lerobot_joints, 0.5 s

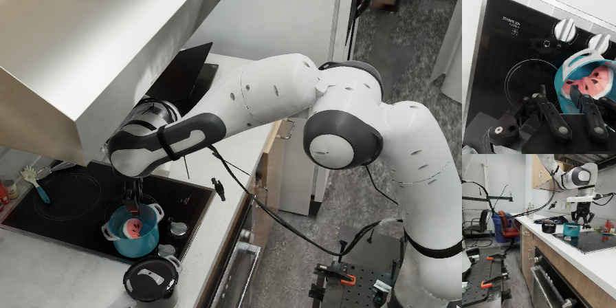R joints 2 29 -4 -93 3 121 -23, 676 -24 270, -2 0 -100, -34 94 1, 45. Camera 195 696 1176, 24 -71 -66, -95 -31 0
{"j1.pos": 1.7, "j2.pos": 28.8, "j3.pos": -4.4, "j4.pos": -93.1, "j5.pos": 2.5, "j6.pos": 121.1, "j7.pos": -23.3, "grip.pos": 51}

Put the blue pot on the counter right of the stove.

{"j1.pos": 1.9, "j2.pos": 28.9, "j3.pos": -4.5, "j4.pos": -93.8, "j5.pos": 2.2, "j6.pos": 122.7, "j7.pos": -23.1, "grip.pos": 0}
